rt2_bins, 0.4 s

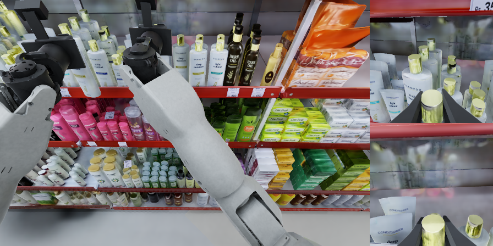R 708 158 845, 100 -2 -2, -2 -100 -2, 21. L 621 376 851, 98 20 -2, 20 -98 -1, 21. Base. Camera 157 62 1042, 68 2 -73, 2 -100 -1

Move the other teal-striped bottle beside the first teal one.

0 136 127 123 130 126 127 226 127 129 130 128 127 129 228 128 128 128
